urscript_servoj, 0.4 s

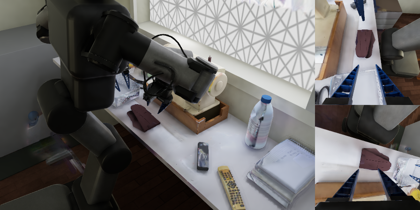R joints -58 -41 71 -107 106 -74 -40, 231 -17 107, -22 23 -95, -39 87 30, 58. L joints 19 51 -4 -121 -96 -70 -18, 176 198 110, 4 -65 -76, -99 -14 7, 48. Camera -269 -942 863, 40 71 -58, 87 -49 0
servoj([-1.0146, -0.7225, 1.2313, -1.8729, 1.8494, -1.2899, -0.6912]) # right
rq_move(109) # right
servoj([0.3327, 0.8927, -0.0638, -2.1134, -1.6775, -1.2218, -0.3092]) # left
rq_move(133) # left

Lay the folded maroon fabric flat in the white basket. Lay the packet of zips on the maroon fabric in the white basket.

servoj([-1.0663, -0.9564, 1.2983, -1.8897, 1.7939, -1.2978, -1.0177]) # right
rq_move(78) # right
servoj([-0.1863, 0.7829, -0.4703, -2.0746, -1.9614, -1.3852, -0.7633]) # left
rq_move(129) # left
